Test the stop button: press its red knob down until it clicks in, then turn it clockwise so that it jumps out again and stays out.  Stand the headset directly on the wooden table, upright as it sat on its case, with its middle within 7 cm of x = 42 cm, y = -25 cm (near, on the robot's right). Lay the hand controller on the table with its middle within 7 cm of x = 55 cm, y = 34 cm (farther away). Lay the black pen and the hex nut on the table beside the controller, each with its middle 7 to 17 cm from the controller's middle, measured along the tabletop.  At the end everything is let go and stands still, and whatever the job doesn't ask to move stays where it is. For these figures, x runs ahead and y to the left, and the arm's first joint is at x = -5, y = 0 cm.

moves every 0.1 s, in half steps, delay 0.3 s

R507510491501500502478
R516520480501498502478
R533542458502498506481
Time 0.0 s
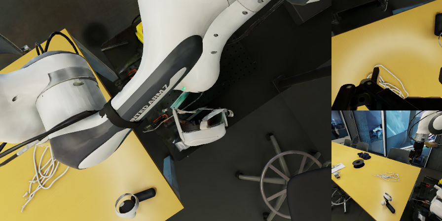C589 R445660238508598481526479406088e539578316

R548560437503498507491
R566582414506498508500
R577596403506496508500
R582606395506496510500
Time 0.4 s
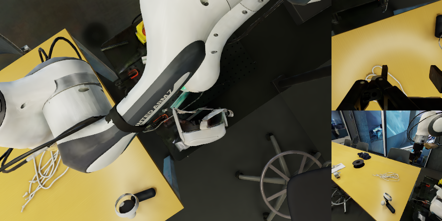C589 R448664234507598483529481406065e539577316

R584610394505496511500
R585610391505498511500
R585610391506498508500
R584610389506498508500
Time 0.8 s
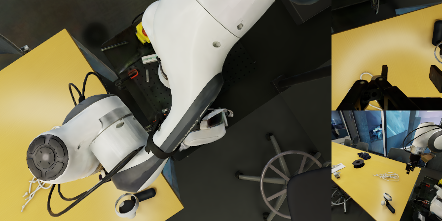C589 R460679219501599487533487407065e535575312

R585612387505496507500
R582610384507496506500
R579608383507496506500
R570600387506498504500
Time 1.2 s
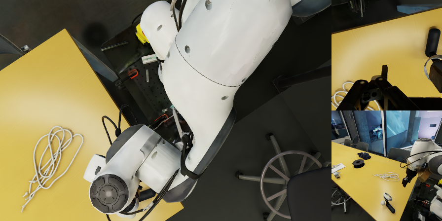C589 R473695204495599490537492407065e527572300

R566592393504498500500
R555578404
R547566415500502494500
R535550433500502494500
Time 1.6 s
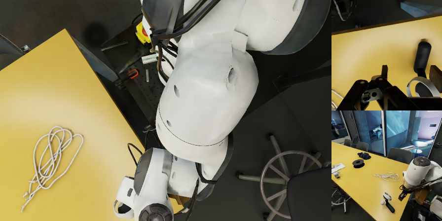C589 R485709191487599495541501409065e512571283

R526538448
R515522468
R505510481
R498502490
